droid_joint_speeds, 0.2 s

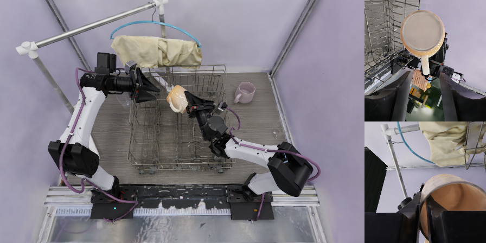R joints 48 79 38 53 33 95, 330 -29 328, 95 26 17, 10 25 -96, 9. L joints -9 91 97 -55 55 -48, 321 102 351, 26 -86 -44, 15 -42 90, 45. Camera -164 -9 970, 50 0 -87, -1 -100 -1

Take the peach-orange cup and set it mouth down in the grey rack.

[0.00, -0.01, 0.01, -0.02, 0.01, 0.00, 1.00, 0.00, 0.00, 0.00, 0.00, 0.00, 0.00, 0.50]
